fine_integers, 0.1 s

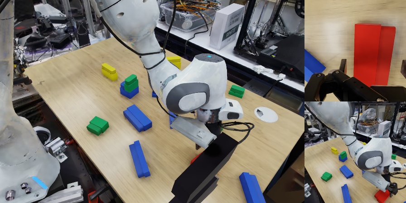R 499 -273 36, 2 -23 -97, -9 97 -23, 87. Camera 138 -487 624, 40 62 -68, 84 -54 0
49948,-27304,3646,-1485,31125,-3663,8664

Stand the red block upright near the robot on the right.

50321,-27831,2970,-1367,31114,-3573,8575
